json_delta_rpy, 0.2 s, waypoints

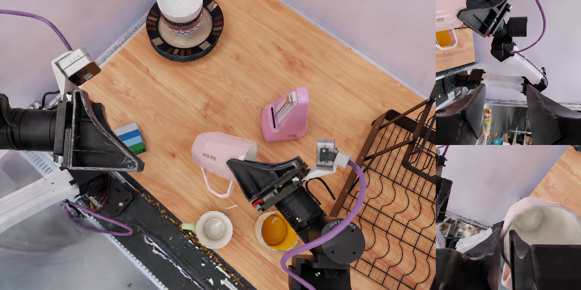R 228 40 270, 22 98 3, 55 -9 -83, 7. L 116 146 371, 63 -77 -13, -5 -21 98, 47. Camera 132 2 763, 19 17 -97, 65 -76 0

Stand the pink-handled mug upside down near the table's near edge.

{"right": {"position": {"x": -12.2, "y": -5.4, "z": 63.0}, "rotation": {"roll": 12.4, "pitch": -2.2, "yaw": -1.7}, "grip": 0.00}, "left": {"rotation": {"roll": 0.0, "pitch": 0.1, "yaw": 0.0}}}
